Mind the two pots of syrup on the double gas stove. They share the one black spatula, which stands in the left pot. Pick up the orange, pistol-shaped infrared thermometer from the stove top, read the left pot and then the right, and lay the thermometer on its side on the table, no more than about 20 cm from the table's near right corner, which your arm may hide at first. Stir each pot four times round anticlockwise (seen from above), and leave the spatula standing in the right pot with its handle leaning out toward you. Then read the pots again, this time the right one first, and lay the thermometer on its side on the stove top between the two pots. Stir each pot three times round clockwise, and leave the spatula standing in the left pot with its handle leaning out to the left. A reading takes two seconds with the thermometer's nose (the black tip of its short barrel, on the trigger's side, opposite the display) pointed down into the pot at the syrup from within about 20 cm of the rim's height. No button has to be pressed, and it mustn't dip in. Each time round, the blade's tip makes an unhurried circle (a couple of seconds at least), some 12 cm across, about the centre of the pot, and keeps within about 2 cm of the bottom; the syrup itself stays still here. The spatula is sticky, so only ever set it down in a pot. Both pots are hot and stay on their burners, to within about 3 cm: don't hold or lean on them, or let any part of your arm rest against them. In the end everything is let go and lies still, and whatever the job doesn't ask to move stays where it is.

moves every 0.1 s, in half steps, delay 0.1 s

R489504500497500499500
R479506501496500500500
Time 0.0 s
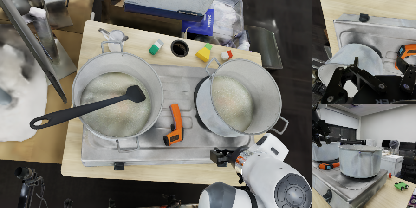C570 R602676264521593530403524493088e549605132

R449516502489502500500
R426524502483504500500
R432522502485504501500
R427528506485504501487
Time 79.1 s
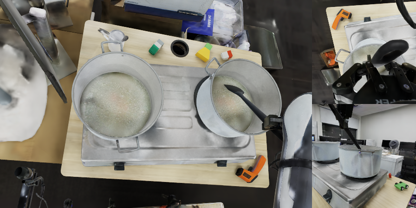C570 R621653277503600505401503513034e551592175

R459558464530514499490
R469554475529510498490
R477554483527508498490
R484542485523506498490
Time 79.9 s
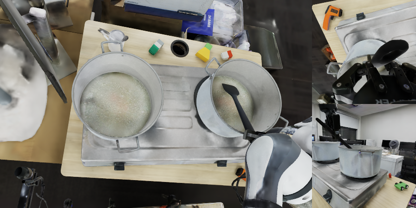C570 R614665272507598520402502521034e542594159

R495526491517502500490
R495526491517500500490
R493526494517500500490
R493520494515498501535
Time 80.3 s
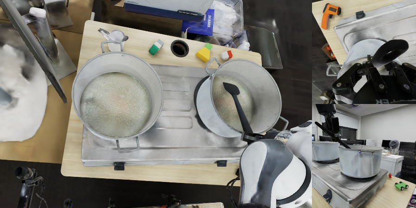C570 R614668271508597524403502523034e541595157

R493514494513498501535
R493510494511498502535
R494510496511498500528
R494510496509496501519
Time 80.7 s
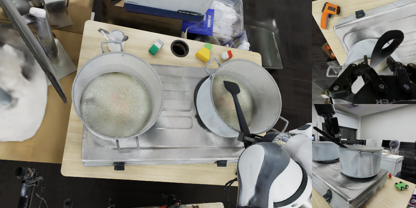C570 R614669271508596526403502523054e540595156

R492512497509496501509
R492510495507498502500
R494506496505498502500
R495502498
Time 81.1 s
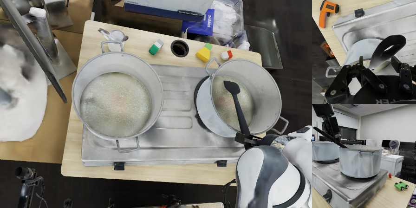C570 R614670271507595529403501523068e540596155

hold
hold
hold
hold
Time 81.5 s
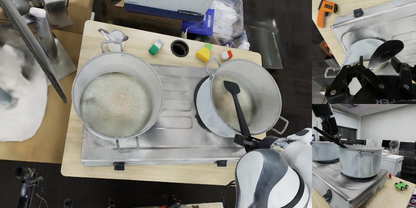C570 R613670270507595530402500522068e540596153

hold
hold
hold
hold
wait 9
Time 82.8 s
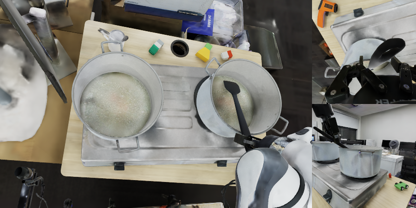C570 R614670271507595530402500522068e540596154

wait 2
R499488498
R499476498
R499444498
R498418494
R512404491
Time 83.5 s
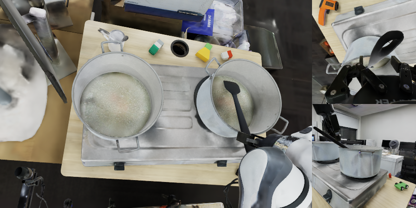C570 R614666272507595531402500522068e540596154

R527398488
R556428483
R580460480496502501500
R581488482
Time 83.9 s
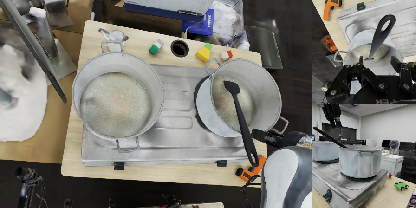C570 R618652272507594533403499522068e541596154

R585518483492502501500
R585532483490504502500
R587540482489506500500
R568530487493504498500
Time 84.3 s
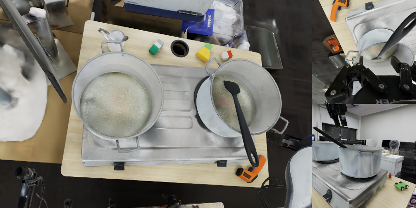C570 R630653270506595532403498524068e545594159

R565538486493506498500
R567546485493508498500
R575556482491510499500
R563546485493508498500
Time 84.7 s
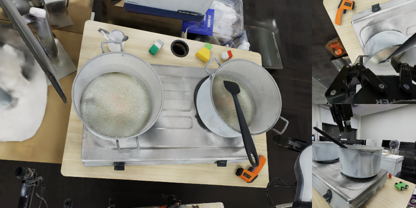C570 R639659268506595529404497528068e550593164

R565550484493508498500
R566554483491510499500
R571562479491512499500
R560552484493508498500
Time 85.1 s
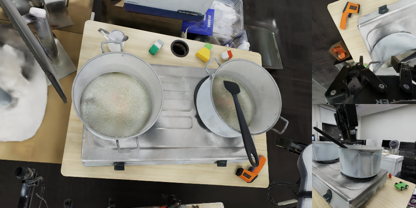C570 R648668266506596526406497533068e554592170

R560556484491510499500
R562558483492510501500
R568564481492512501500
R556552485494510500500
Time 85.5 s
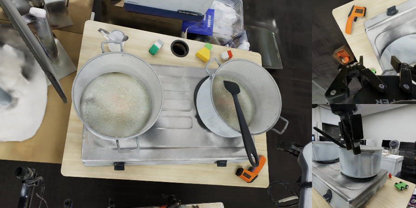C570 R656676263506597522408497539068e558592175

R553558487494512500500
R548564486493514503500
R549574483493518503500
R542558486494516502500
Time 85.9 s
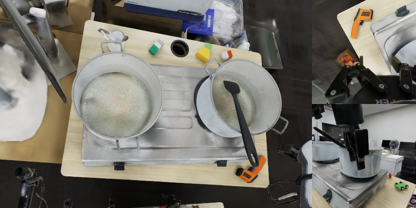C570 R663686260506598518410497544068e563593182

R537564484493518503500
R532570484491520504500
R531578480491524504500
R526564484493520503500
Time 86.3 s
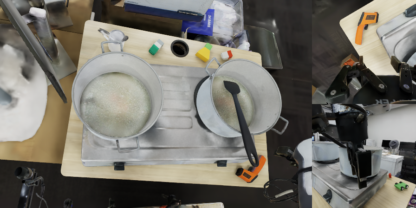C570 R668696257505599513414498551068e568594187

R525570482491520504500
R525574480491522504500
R526578479491524504500
R523566483493520503500
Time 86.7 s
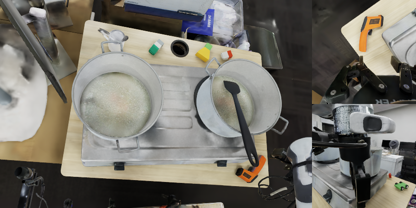C570 R671707254503600507419498558068e573596193

R522560485493518503500
R521550488494516502500
R520542490494516502500
R518536491496514501500
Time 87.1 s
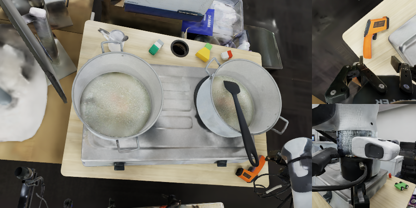C570 R673717251501600503423499564068e577599198

R514530492496512501500
R512524493498510501500
R511520494497510499500
R511518494497510499500
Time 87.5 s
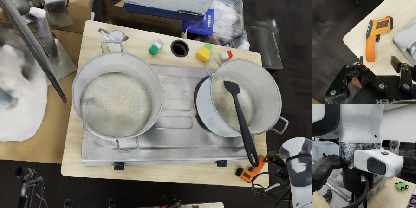C570 R674722250500600501426499567068e580601201

R509516495497510499500
R509518495498508501500
R507512497500506500500
R507508497
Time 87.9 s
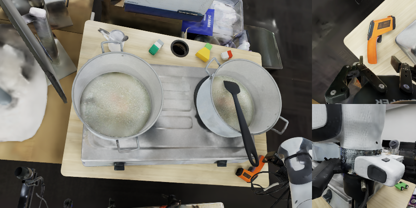C570 R675725249499600500428500569068e581602203

R506502498
R504500499
hold
hold
hold
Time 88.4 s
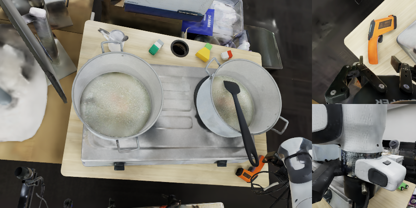C570 R676725249499600500428500570068e582602203

hold
hold
hold
hold
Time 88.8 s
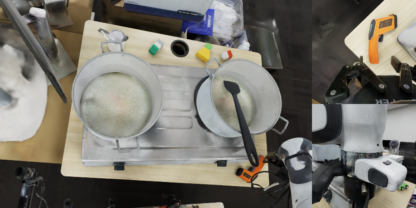C570 R676725249500600500429500571068e582603203

R498512501501498502500
R497524499503496503500
R497550499507492506500
R497568499507488508500
R497564497505486507500
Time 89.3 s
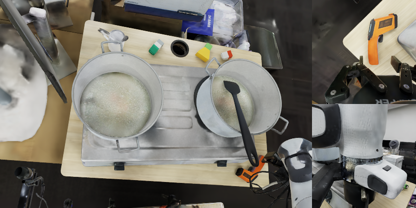C570 R676728249498600502429497570068e583603204

R499562498504488505500
R498550501503490503500
R500542504503492501500
R499534503503492501500
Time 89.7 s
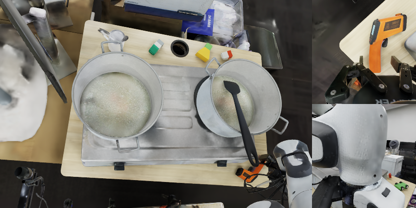C570 R676738249496600503427494568068e587607207

R500528504503494501500
R499524503503494501500
R499522503503494501500
R499520503502494499500
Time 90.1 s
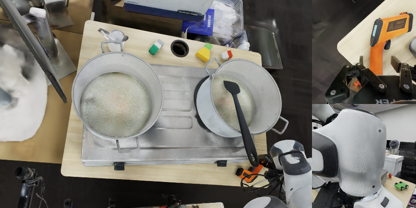C570 R676742249495600504427494568068e589608209

R499514503502494499500
R499508503
R499502503501494502460
R499498503503494501460
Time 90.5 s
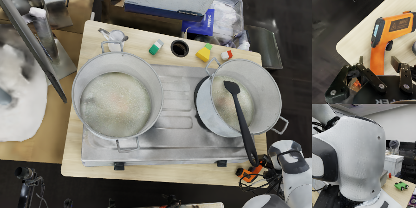C570 R676744249495600504427494568067e590609210

R499494503503494501460
R499492503501496502460
R499492503500496500460
R497492503500496500461
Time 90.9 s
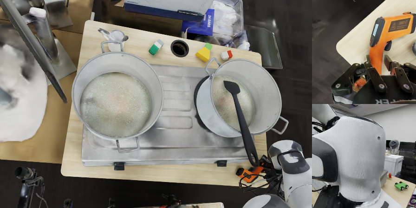C570 R676744249495600504426494567039e590609209

R497492503500496500461
R497492503500496500461
R499492503
R499492503
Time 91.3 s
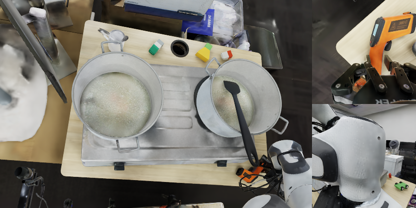C570 R676744249495600504426494567039e590609209

R498492501
R497494499
R497494499
R497494497
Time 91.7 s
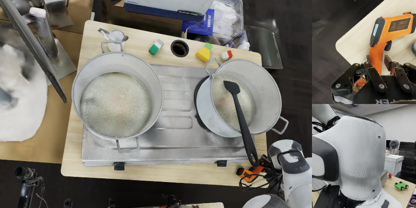C570 R676744249496600504425494566039e590609209

R497496497
R497498497
R496500495
R494500496
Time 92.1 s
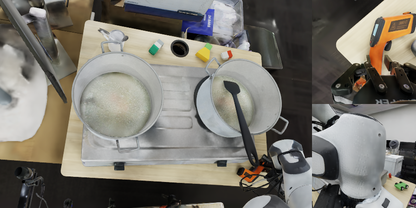C570 R676743249496600504425494566039e590609209

R495500498
R495490498
R497478497
R497448497
R498420494499500498490
